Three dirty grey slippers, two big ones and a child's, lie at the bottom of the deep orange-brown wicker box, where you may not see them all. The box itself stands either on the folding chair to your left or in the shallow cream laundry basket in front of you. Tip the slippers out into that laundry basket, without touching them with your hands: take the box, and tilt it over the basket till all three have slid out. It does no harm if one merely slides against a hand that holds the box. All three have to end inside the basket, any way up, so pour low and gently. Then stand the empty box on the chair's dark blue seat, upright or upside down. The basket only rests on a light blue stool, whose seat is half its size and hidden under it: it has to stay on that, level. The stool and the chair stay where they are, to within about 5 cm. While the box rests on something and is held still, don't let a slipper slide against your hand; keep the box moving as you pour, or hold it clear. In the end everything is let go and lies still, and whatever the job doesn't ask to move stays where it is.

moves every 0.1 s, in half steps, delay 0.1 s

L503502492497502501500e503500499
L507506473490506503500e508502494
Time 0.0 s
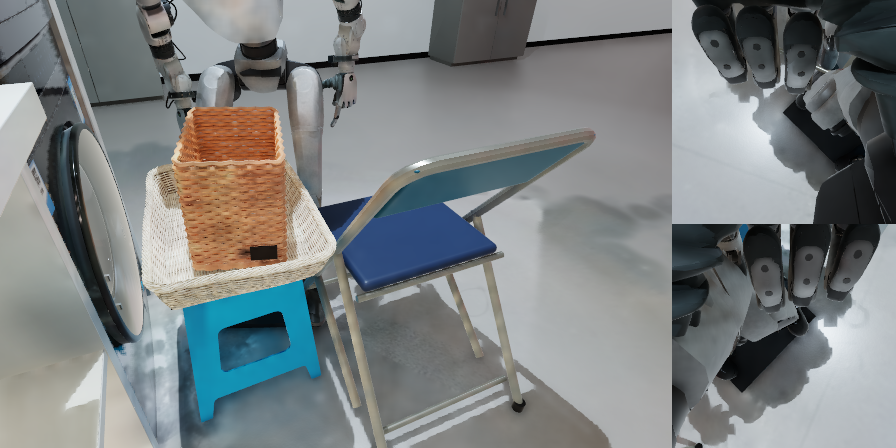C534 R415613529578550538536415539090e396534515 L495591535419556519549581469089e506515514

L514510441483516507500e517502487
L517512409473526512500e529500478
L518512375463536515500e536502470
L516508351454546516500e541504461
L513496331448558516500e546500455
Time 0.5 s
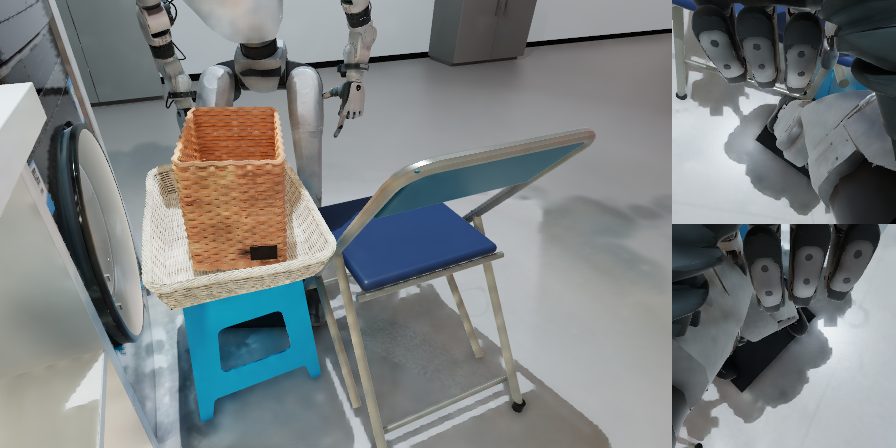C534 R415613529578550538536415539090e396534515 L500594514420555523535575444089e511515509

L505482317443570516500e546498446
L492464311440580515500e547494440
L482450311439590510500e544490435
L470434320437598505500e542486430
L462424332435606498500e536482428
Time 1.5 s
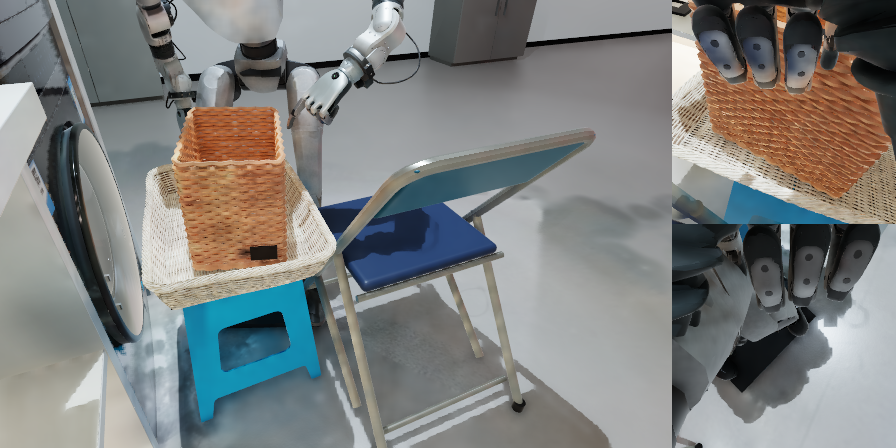C534 R415613529578550538536415539090e396534515 L492570451485588544423518438089e527508481

L461428431440586472500e503468448
L462434440445576476500e501470456
L469444451452562479500e497474465
L473454461461548484500e499480474
L480466472472530490500e499488485
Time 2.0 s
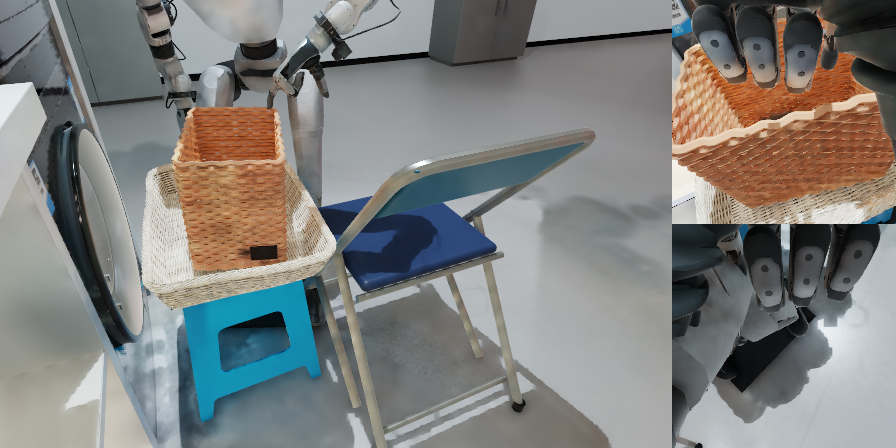C534 R415613529578550538536415539090e396534515 L487560442518597514405521478089e527502472

L486478478480516495500e498494493
L490482481487508500500
L491486484489506502500
L491486484489506502500
L491486484490506503500
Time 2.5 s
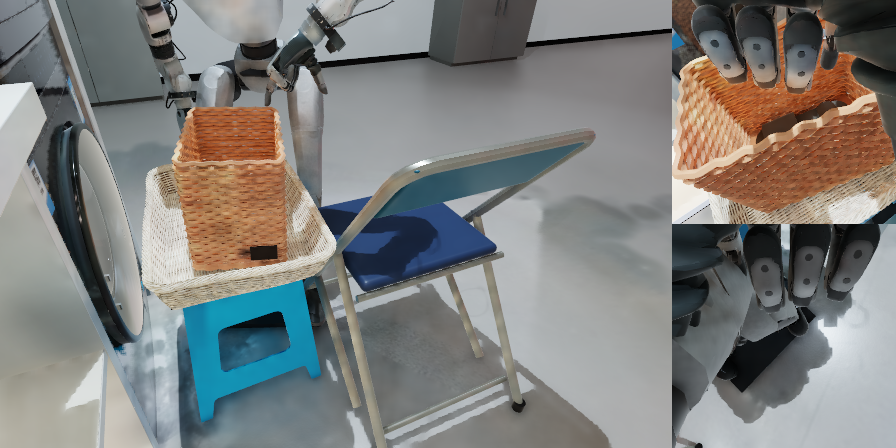C534 R415613529578550538536415539090e396534515 L487559441522597509404523482089e527500471

L490486486490506503500
L491490488493504502500
L494492494
L498496495
hold
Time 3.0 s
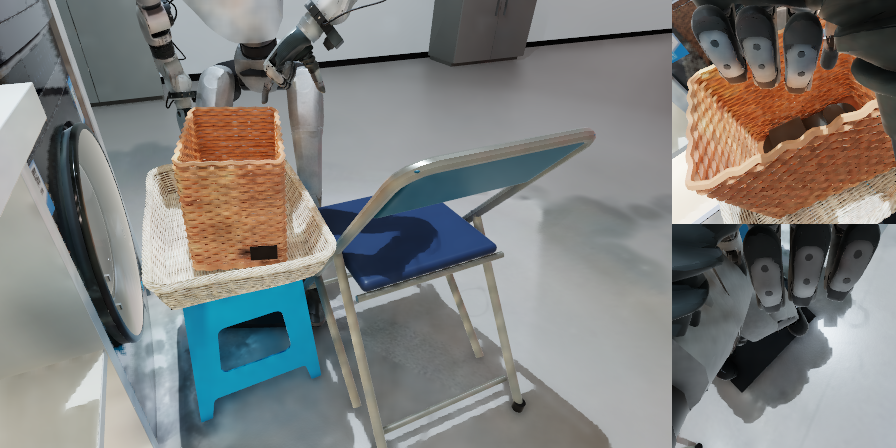C534 R415613529578550538536415539090e396534515 L486557439521598504404521484089e527501470

hold
hold
L492510497501498504462
L485518495500498506462
L483528494499498508484
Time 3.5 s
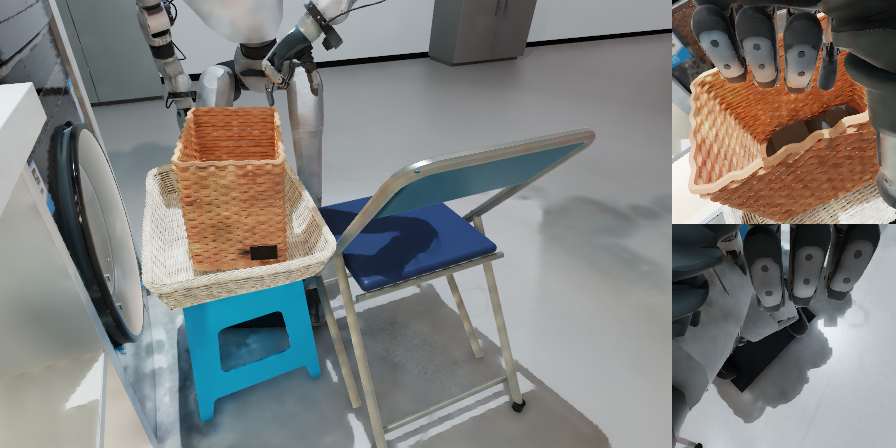C534 R415613529578550538536415539090e396534515 L484558439518598504403518484050e527501470

L484532497500500506500
L484532498500500506500
L484534498501498509500
L489528502502498507500
L492528504
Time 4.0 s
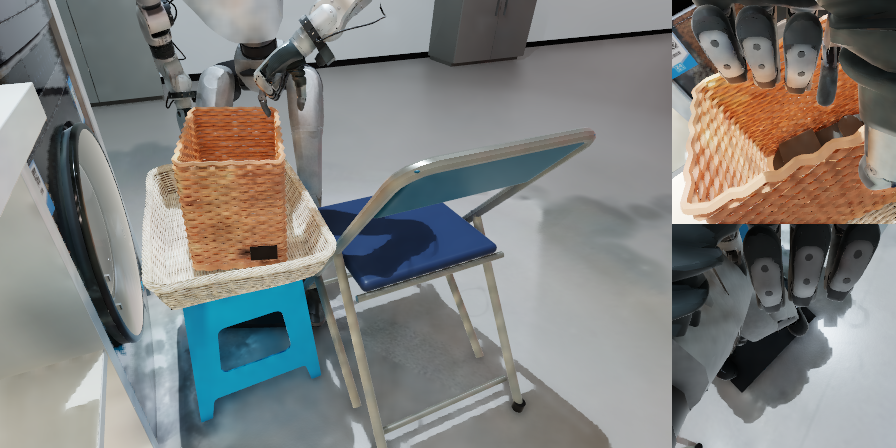C534 R415613529578550538536415539090e396534515 L480563437511599502402511483050e526506467

L493528502501500503500
L490528499501500504500
L492528499501500504500
L493524502
L493522502501502503500
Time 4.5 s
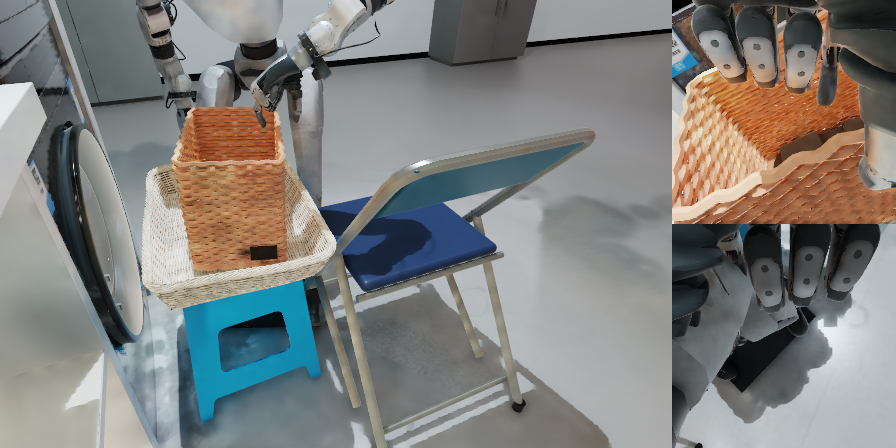C534 R415613529578550538536415539090e396534515 L477568436508600502402508482050e525512467

L493520502
L495516502501502503500
L499514504
L499514504
L497514501
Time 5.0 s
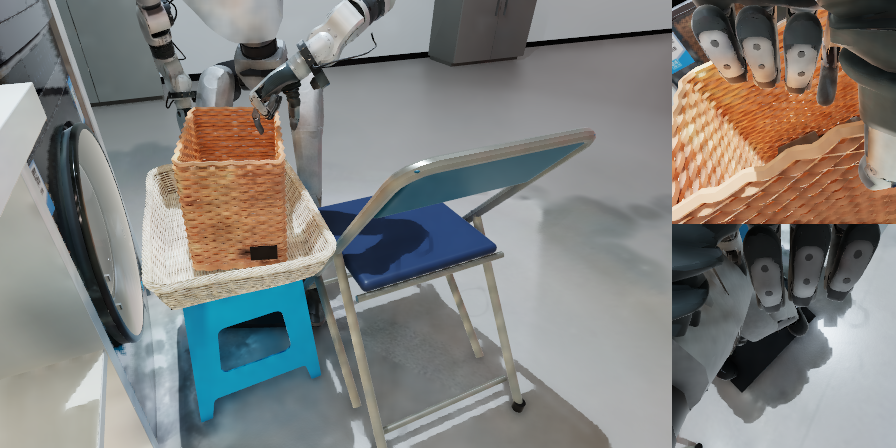C534 R415613529578550538536415539090e396534515 L476571436506600502402506482050e524515467

L497514501
L499514502
L499512504
L499512504
L497512503
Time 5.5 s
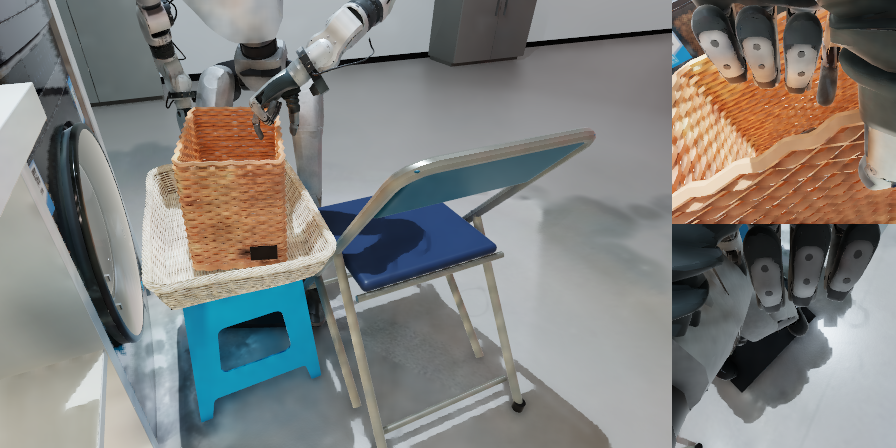C534 R415613529578550538536415539090e396534515 L476574436506600502402506482050e524517467

L497512501499500502500
L497510501
L497510501
L499512504
L497512501
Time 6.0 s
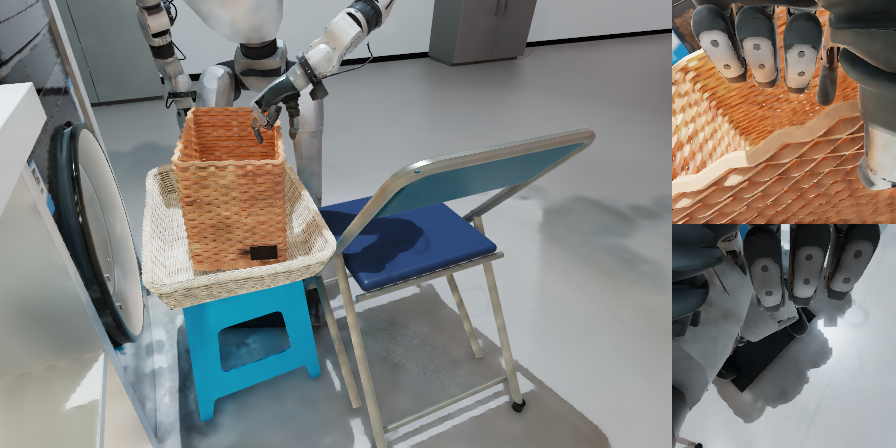C534 R415613529578550538536415539090e396534515 L476576436505600502402505482050e523519467

L497510501
L497508501
L499504502
hold
hold
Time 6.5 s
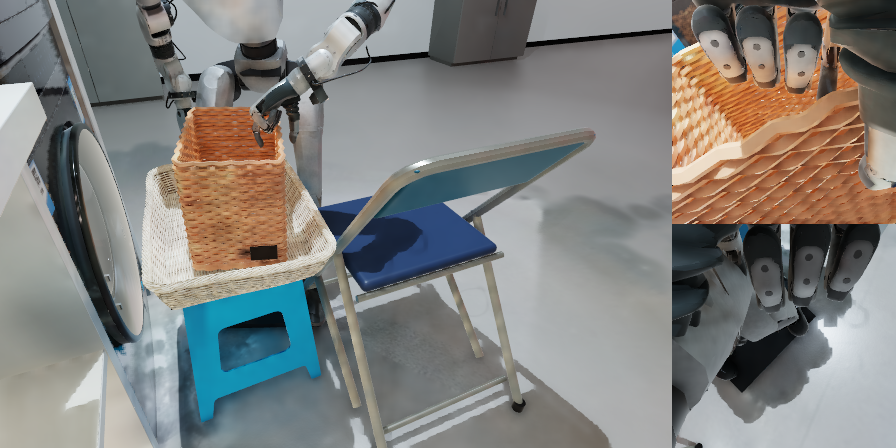C534 R415613529578550538536415539090e396534515 L476577436505600502402505482050e523520467

hold
L497500501499502502460
L497500501499502502460
L498500499500500500474
L500500500500500500493
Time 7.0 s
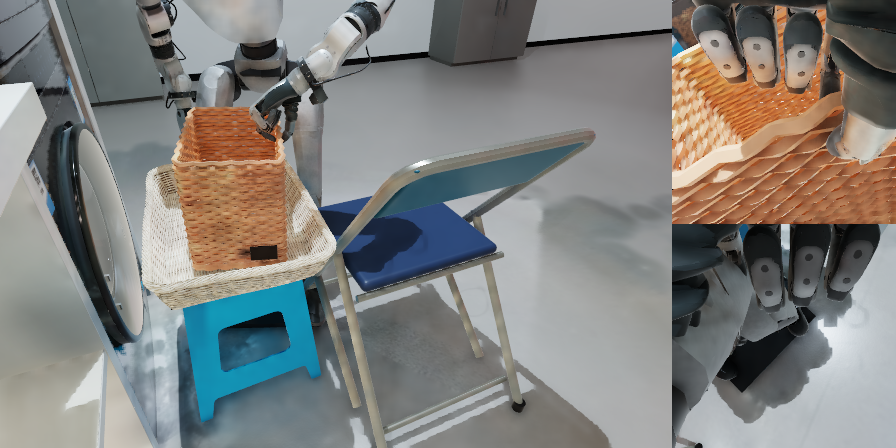C534 R415613529578550538536415539090e396534515 L475577436505600502402505483008e523519467

L500500500500500500495
L500500500500500500495
L500500500500500500495
L484454492502486501496
L470408483506472502496
L462368487511464500496
L451350494516464503496
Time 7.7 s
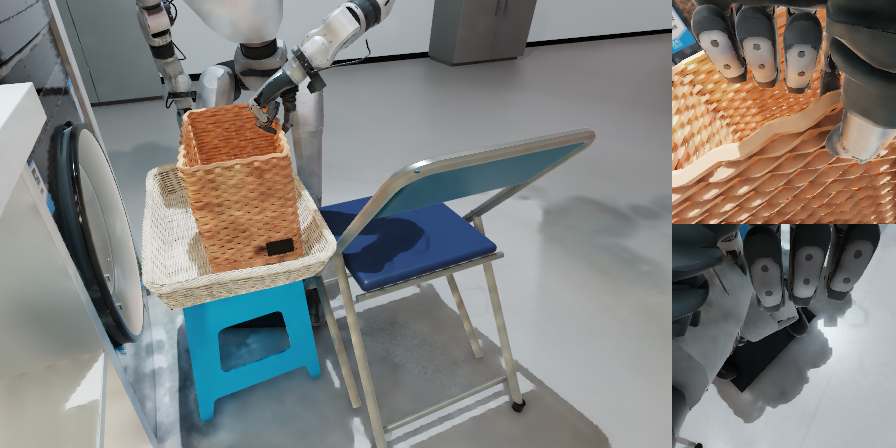C534 R415613529578550538536415539090e396534515 L475568435513599507406514470008e524515467

L458360498516462502495
L467374497516462502495
L485398488514458496495
L501412479512456489495
L504426482513454492495
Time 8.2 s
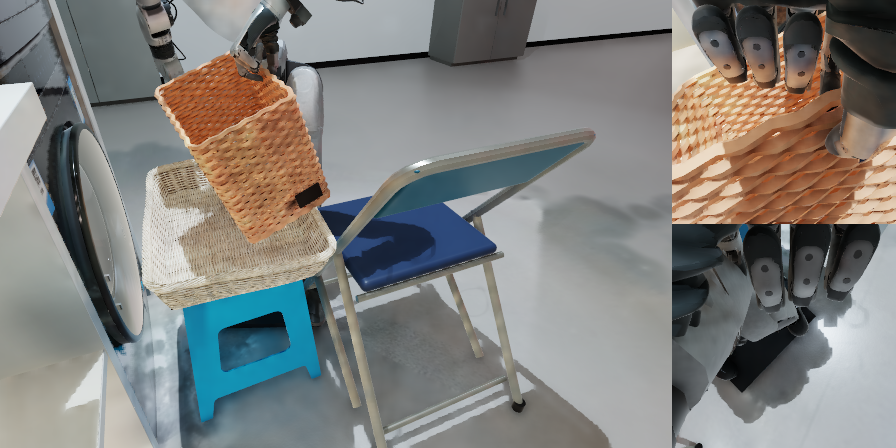C534 R415613529578550538536415539090e396534515 L472545434517596523420528447008e525504462

L505434487513456492495
L509446493515456493495
L511452493514456490495
L512460496515454493495
L512464496513454492495
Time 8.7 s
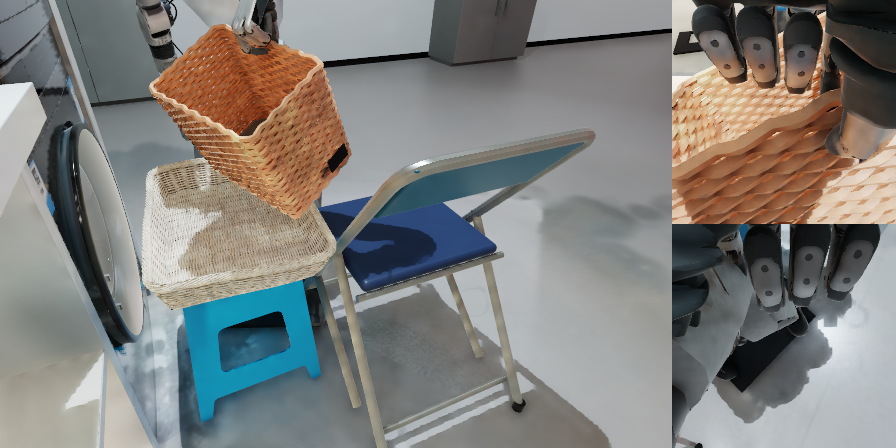C534 R415613529578550538536415539090e396534515 L475535434518589541444544430008e524494459

L511470498515452495495
L511470498513454494495
L511474500513454494495
L511474500510454495495
L510476501510452495495
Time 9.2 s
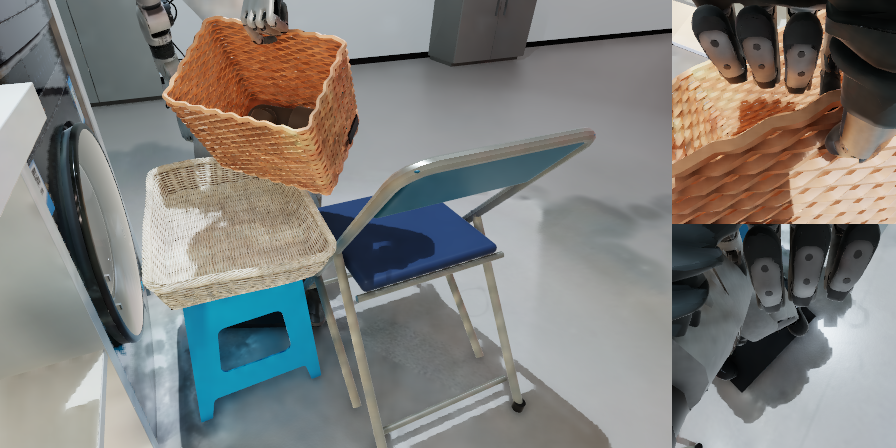C534 R415613529578550538536415539090e396534515 L478531436507581558473557423008e521485459

L508476501511452498495
L510476501510452495495
L509476503512452496495
L509476505511452493495
L508478507511452493495
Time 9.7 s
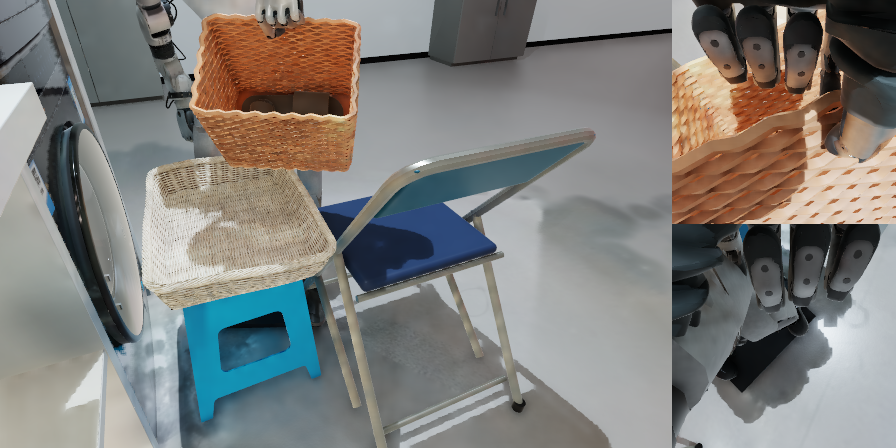C534 R415613529578550538536415539090e396534515 L481527438490575566502566425008e519480460

L504484501505466498495e496494499
L501488496502482501495e501504496
L499490491497494503495
L499488485491498501495
L498490487491498501495
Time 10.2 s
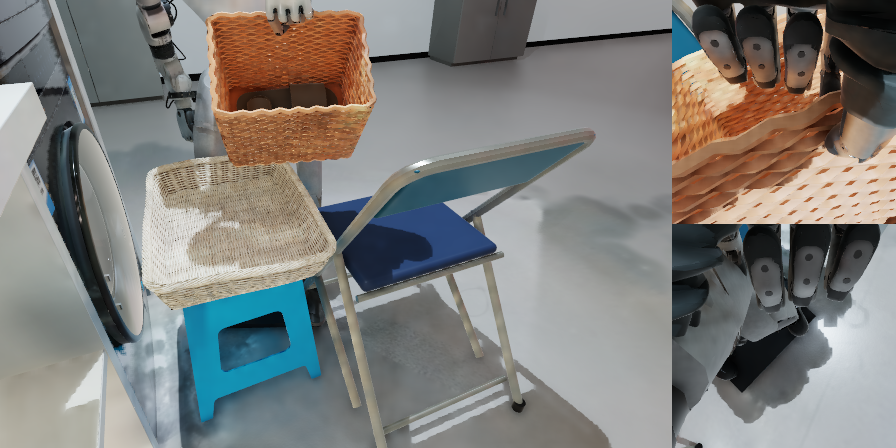C534 R415613529578550538536415539090e396534515 L481526440482571568514570430008e518478460

L500492489494500500495
L499494491
L500496494
L499498496
hold
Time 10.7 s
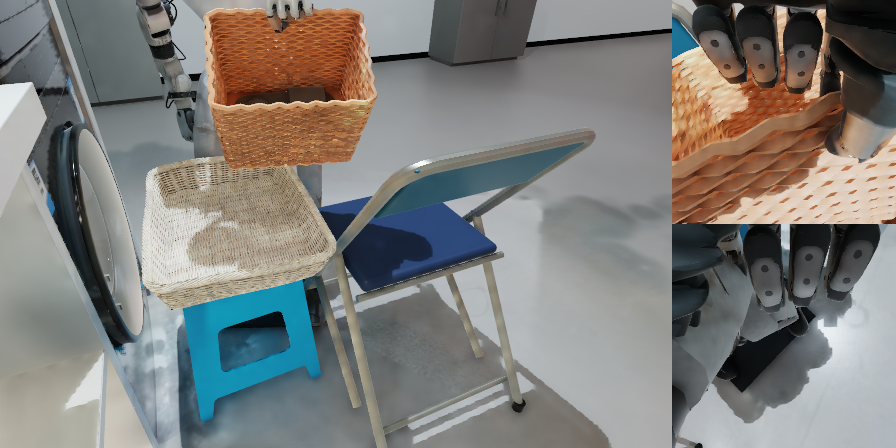C534 R415613529578550538536415539090e396534515 L481525439482573566514568428008e518478460

hold
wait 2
L499502502504500501495e500502500
L499510510511498504496e503502499
L495522521524496511496e503506499
L488532534536490519496e505510498
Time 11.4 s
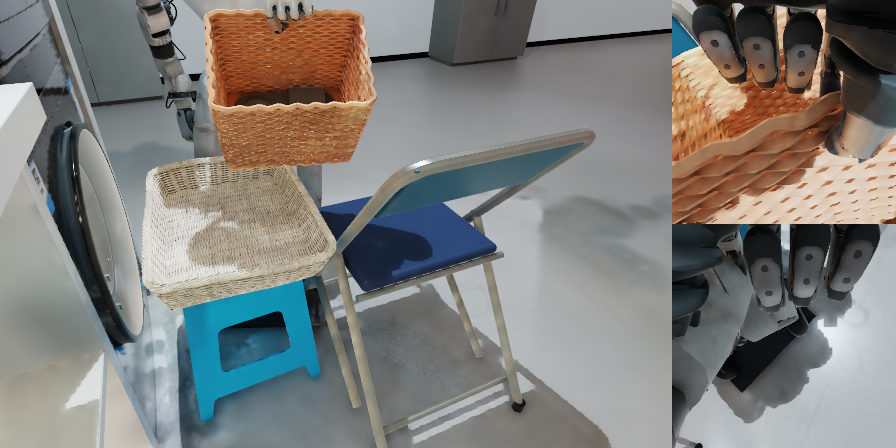C534 R415613529578550538536415539090e396534515 L481527439480571568513570430008e518479460

L481538548550486528496e505514498
L472538556559480538496e507516498
L463536557561470545496e507518498
L454530552561458551496e509520499
L447522543559448555496e511520500
